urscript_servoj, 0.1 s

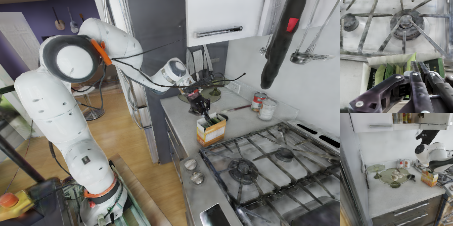R joints 3 1 -2 -123 -49 111 -46, 525 -156 161, -3 -72 -69, -95 24 -20, 4. Camera 50 -480 589, 50 66 -56, 75 -65 -10
servoj([0.0544, 0.0102, -0.0312, -2.1444, -0.8629, 1.9405, -0.8006])
rq_move(243)

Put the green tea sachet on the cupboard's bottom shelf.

servoj([0.0657, -0.0794, -0.0249, -2.1435, -0.8392, 1.8751, -0.8522])
rq_move(255)
